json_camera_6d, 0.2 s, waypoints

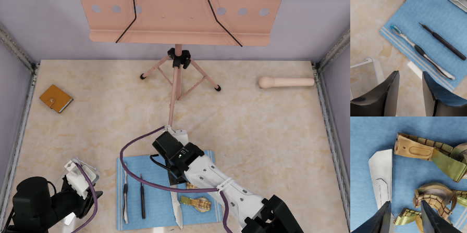R 22 199 871, -4 23 97, 98 -18 8, 38. L -217 197 736, 55 -32 77, 74 62 -28, 28. Camera 929, -1 -38 -92
{"right": {"position": [0.022, 0.199, 0.871], "rotation": [-0.189, -0.958, 0.214, 0.981, -0.176, 0.080], "gripper": 0.038}, "left": {"position": [-0.217, 0.197, 0.736], "rotation": [0.386, -0.721, -0.576, 0.738, 0.616, -0.276], "gripper": 0.028}}

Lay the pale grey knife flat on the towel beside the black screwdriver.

{"right": {"position": [0.064, 0.162, 0.809], "rotation": [-0.282, -0.954, -0.106, 0.908, -0.301, 0.291], "gripper": 0.038}, "left": {"position": [-0.217, 0.197, 0.736], "rotation": [0.387, -0.720, -0.576, 0.737, 0.617, -0.276], "gripper": 0.028}}
